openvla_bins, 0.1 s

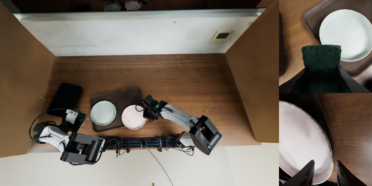R 47 169 856, -32 40 86, 94 26 23, 34. L -381 169 761, 23 -20 95, 92 36 -14, 39. Camera 913, 0 -36 -93

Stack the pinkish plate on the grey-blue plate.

128 129 129 128 128 128 90 128 128 128 128 128 128 0
